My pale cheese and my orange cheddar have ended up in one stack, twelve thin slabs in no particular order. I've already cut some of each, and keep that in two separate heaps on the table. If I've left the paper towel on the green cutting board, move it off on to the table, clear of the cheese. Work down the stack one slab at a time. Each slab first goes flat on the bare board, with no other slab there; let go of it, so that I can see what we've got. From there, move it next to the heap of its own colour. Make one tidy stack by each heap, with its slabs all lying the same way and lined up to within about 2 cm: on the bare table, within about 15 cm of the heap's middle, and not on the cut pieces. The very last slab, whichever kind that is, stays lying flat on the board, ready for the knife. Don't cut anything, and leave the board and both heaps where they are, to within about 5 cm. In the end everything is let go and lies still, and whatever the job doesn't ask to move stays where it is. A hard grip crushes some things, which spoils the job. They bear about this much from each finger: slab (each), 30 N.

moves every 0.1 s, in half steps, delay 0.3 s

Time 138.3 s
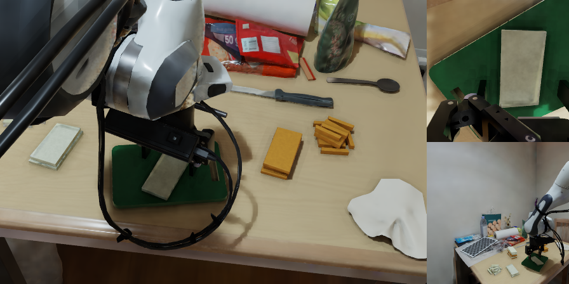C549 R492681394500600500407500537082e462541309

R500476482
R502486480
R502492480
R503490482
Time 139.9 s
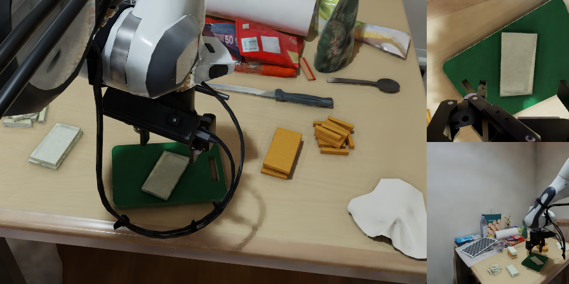C549 R492672392500600499407500537082e461535304

R501502504
R499516498
R498530491
R496550485
R496568485
R496564495
R497556503
R496536508506500501500
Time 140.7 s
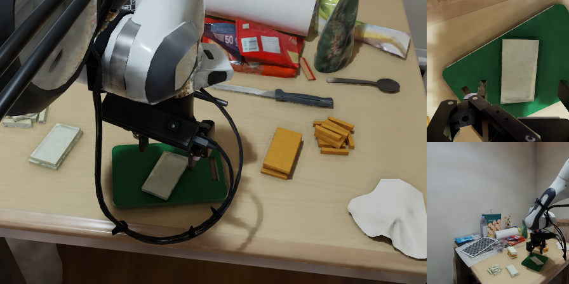C549 R492675390500600498407501537082e461536305

R497520513506500501500
R497510513507500502500
R499504514507500502500
R499504514507500502500
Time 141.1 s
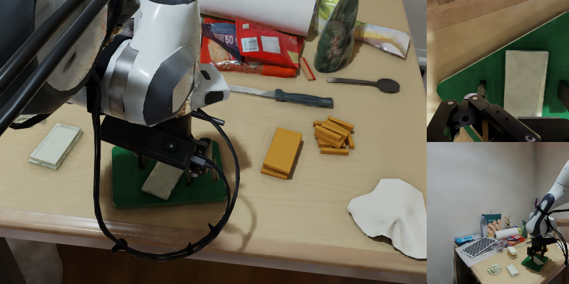C549 R492683388501600497407502537082e461539308

R497504513507500502500
R498506510
R498506504
R500506500
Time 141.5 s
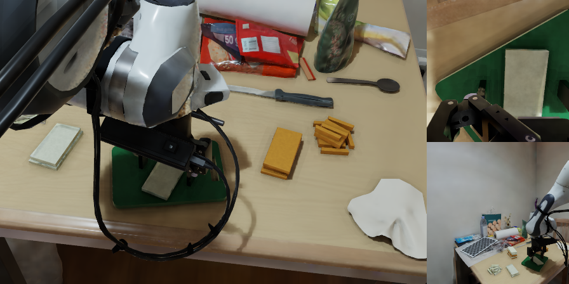C549 R492683389501600498407502536082e461539308

hold
hold
hold
hold
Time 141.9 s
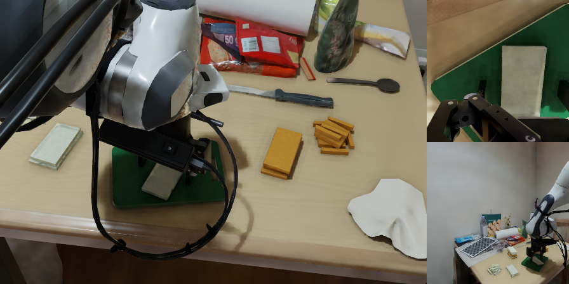C549 R491684390500600500407500537082e462540308

hold
hold
R500498500499500498460
R500498500499500498460
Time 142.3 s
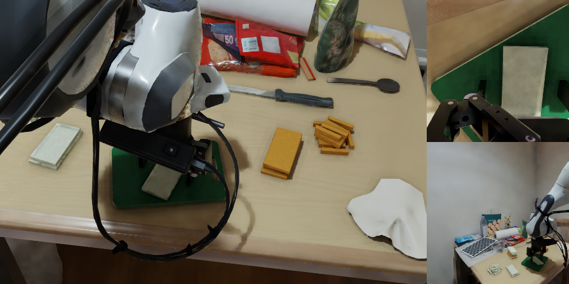C549 R491684390500600500407500537082e462540308

R500498500499500498460
R500498500499500498464
R500498500499500498475
R500498500499500498485
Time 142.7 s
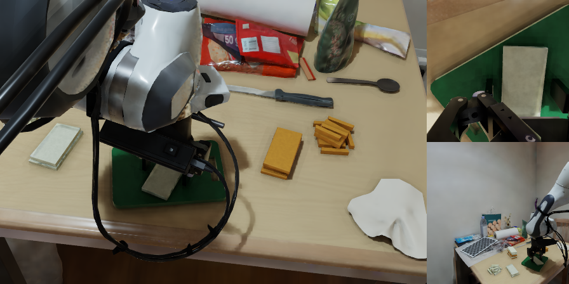C549 R491684390500600500407500537063e462540308

R500498500499500498487
R500498500499500498488
R500498500499500498488
hold
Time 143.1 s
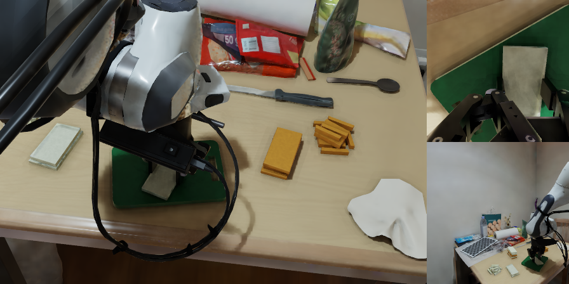C549 R491684390500600500407500537045e462540308

hold
hold
hold
R503500497
R504498499
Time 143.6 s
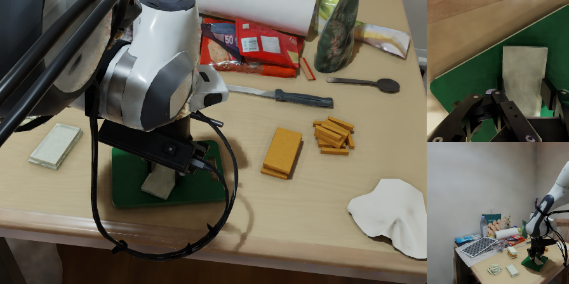C549 R491684390500600500407500536045e461540308

R503500497
R503500497
R503484497
R503468497
R474444506
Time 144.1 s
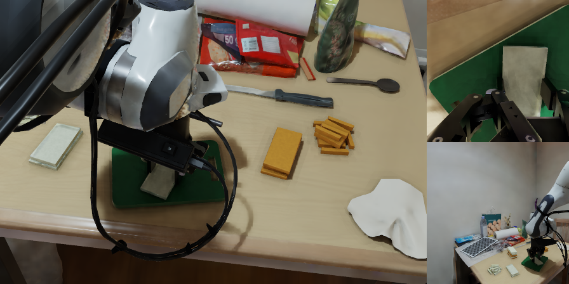C549 R491684390500600500407500536045e461540308

R440422516
R390430527500498503490
R353448536
R333470538501496502490
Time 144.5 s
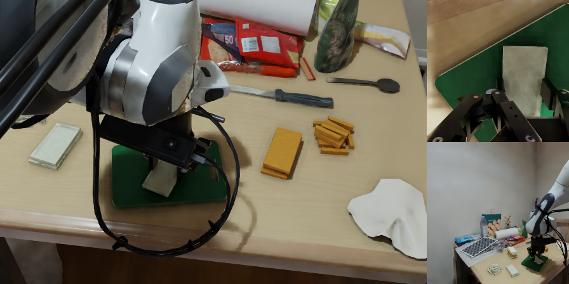C549 R491680391501600500407501537045e460538307

R327486540500494500490
R342494538
R357496538
R385512536
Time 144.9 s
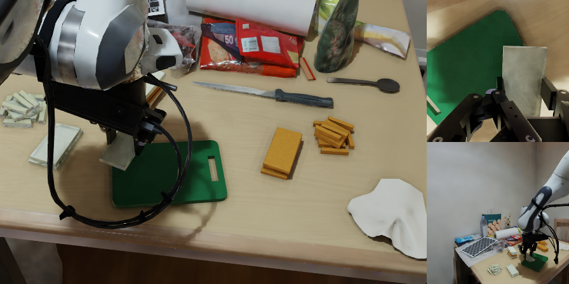C549 R471672396501600500406501535045e453535305

R405528535500498503490
R441552526
R469566518
R487562516
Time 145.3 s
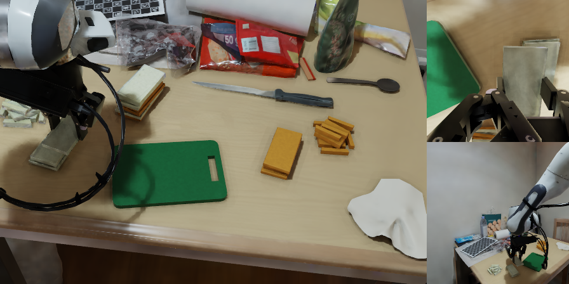C549 R448671401501600500406501534045e445536305

R494552518
R493534519
R493520519
R493512519
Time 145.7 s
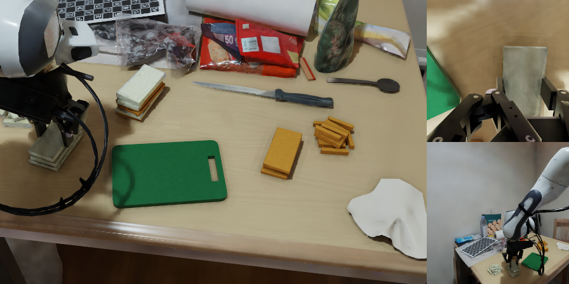C549 R444678401501600498406502533045e443539309

R491510518
R493510516
R492510512
R494510508
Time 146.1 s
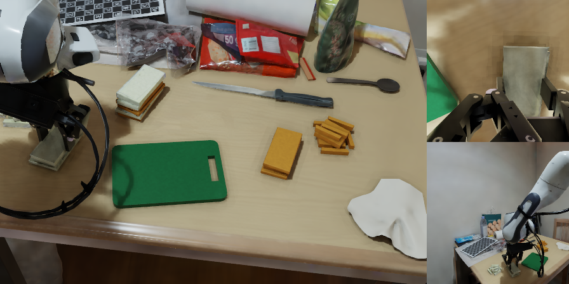C549 R444680402501600498406502533045e443541310

R495506504
hold
hold
hold
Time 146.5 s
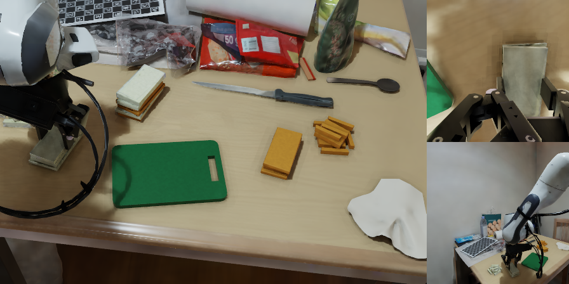C549 R443681404501600500406501533045e443542311

hold
hold
hold
hold
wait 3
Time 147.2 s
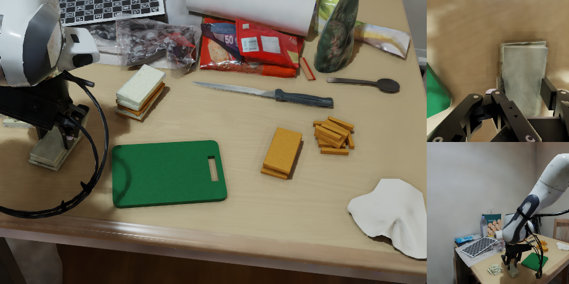C549 R443681404500600500406500533045e444542312

R500498497499500498537
R500498497499500498537
R500498497499500498536
R500498497499500498526
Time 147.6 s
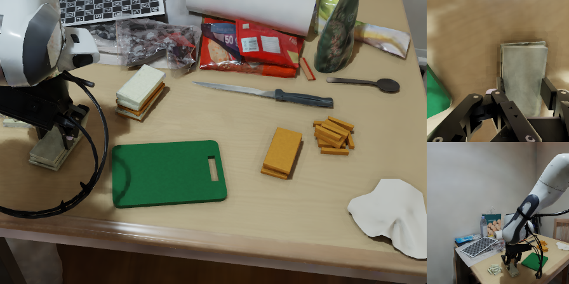C549 R443681404500600500406500533046e444542312

R500498497499500498516
R500498497499500498506
hold
hold
